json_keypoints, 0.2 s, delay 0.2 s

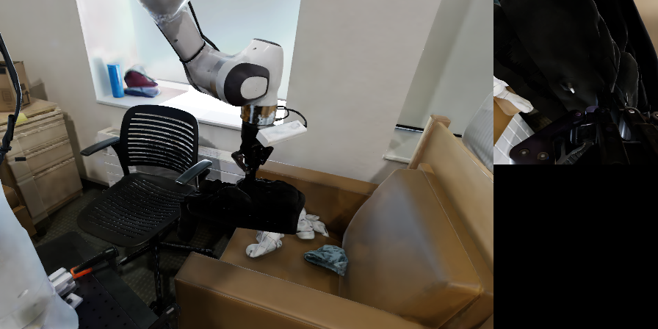R 534 -59 426, 0 4 -100, -97 23 1, 9. Camera 16 -425 818, 70 52 -49, 62 -78 6
{"arm": {"points": [533.8, -64.3, 545.8, 548.5, -62.6, 425.8, 519.9, -55.9, 426.0]}}

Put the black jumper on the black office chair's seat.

{"arm": {"points": [513.6, -3.9, 545.3, 525.8, 0.3, 425.5, 506.4, 5.4, 425.4]}}
